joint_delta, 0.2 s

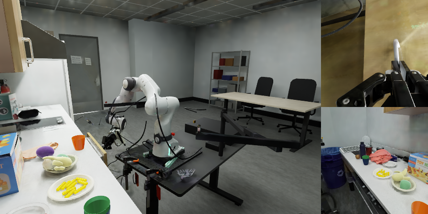R joints -98 55 9 -106 53 100 -58, 224 -420 88, 85 47 -25, 32 -7 95, 8. Camera 869 803 707, -71 -67 -22, -69 73 0

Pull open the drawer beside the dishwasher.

R480499477498465470486492
